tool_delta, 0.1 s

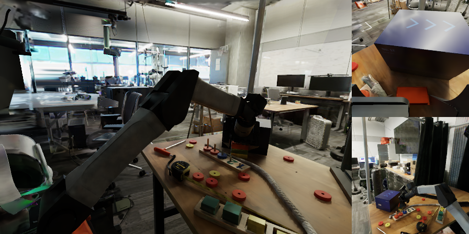R 259 270 659, 23 57 79, 96 2 -29, 74. Camera 316, 0 22 98, 100 -1 0

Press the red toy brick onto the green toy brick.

R543499469496507495500
